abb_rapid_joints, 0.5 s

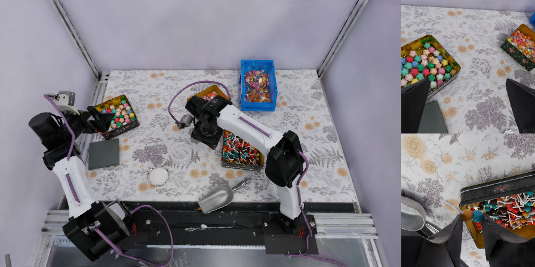R joints 46 115 106 -72 -2 -21, 272 -24 129, 9 14 -99, 93 -37 3, 24. L joints 36 60 50 -10 52 1, 318 377 269, 93 -29 -21, -23 -94 26, 98. Camera -157 3 960, 50 2 -87, 1 -100 -2
T_ROB_R: MoveAbsJ [46.5,115.2,106.1,-71.6,-1.9,-21.2], vmax, fine, tool0;
T_ROB_R: g_MoveTo 24.0;
T_ROB_L: MoveAbsJ [35.8,60.1,50.4,-9.9,52.3,0.6], vmax, fine, tool0;
T_ROB_L: g_MoveTo 98.2;

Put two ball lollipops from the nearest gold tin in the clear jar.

T_ROB_R: MoveAbsJ [55.6,127.2,118.7,-58.4,-0.3,-0.2], vmax, fine, tool0;
T_ROB_R: g_MoveTo 17.9;
